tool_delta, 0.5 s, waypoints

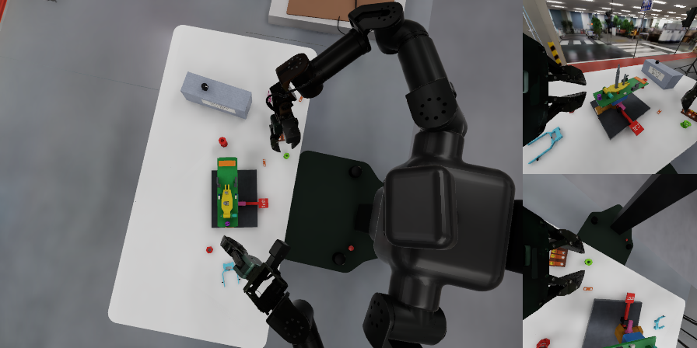R 101 1142 220, 13 87 -48, -96 -1 -27, 44. L -106 1025 -106, -56 65 52, 58 75 -31, 18. Camera 1193, 1 99 11, 100 -1 0

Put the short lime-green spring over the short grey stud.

R498499538500500499492 L500500500500500500499
